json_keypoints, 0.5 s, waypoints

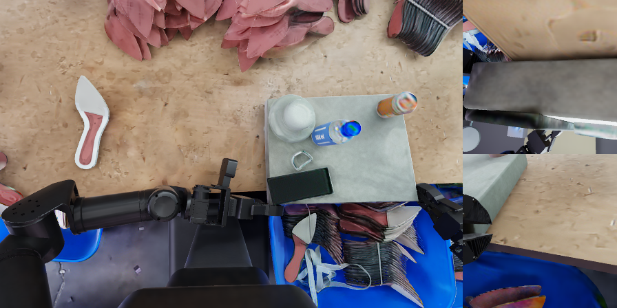R 209 -581 36, 68 23 -69, -69 -13 -72, 11. L 153 -175 18, -15 -94 -32, 0 -32 95, 13. Camera 300 -7 767, 2 -5 -100, -1 -100 5
{"right": {"points": [127.3, -608.9, 119.2, 219.7, -579.0, 47.0, 198.3, -583.2, 24.6]}, "left": {"points": [171.1, -62.5, 56.5, 153.0, -180.2, 34.0, 153.1, -169.4, 2.4]}}

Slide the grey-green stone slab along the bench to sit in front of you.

{"right": {"points": [120.1, -579.7, 115.8, 211.4, -546.0, 43.8, 189.8, -549.6, 21.5]}, "left": {"points": [193.5, -52.5, 57.3, 179.1, -170.4, 33.3, 179.5, -159.3, 2.0]}}
